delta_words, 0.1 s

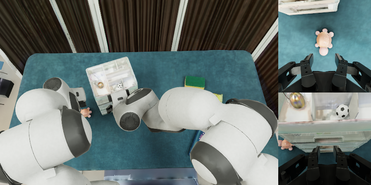R -121 979 446, -22 79 57, 94 3 33, 32. L -348 1038 437, -3 99 10, 29 11 -95, 50. Camera 1129, -2 89 46, 100 2 0

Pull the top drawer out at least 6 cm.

R right 3 down 2 away 8 tipright 2 open 1 L right 0 close 1
